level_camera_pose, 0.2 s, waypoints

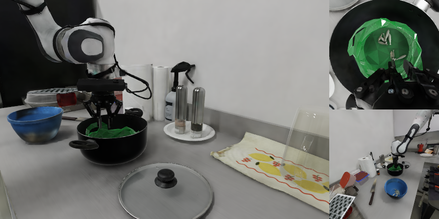R -208 264 677, -1 100 0, -99 -1 -15, 26. Camera 368, 1 29 96, 100 -2 0
R448566419499600500401499485026

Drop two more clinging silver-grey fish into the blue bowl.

R449567420500600500401500484026
